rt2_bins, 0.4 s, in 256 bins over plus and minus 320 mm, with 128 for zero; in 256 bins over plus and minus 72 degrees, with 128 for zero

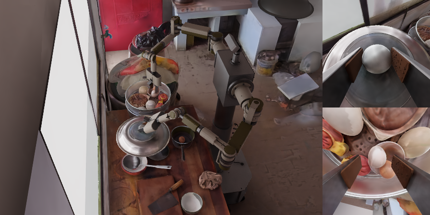R 496 -281 309, 0 0 -100, 49 -87 0, 58. L 641 230 448, 57 -41 -71, -58 -81 0, 50. Camera 735 1571 1932, -11 -71 -70, -99 16 0

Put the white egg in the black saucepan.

0 128 128 119 128 128 128 80 128 128 128 128 128 128 233
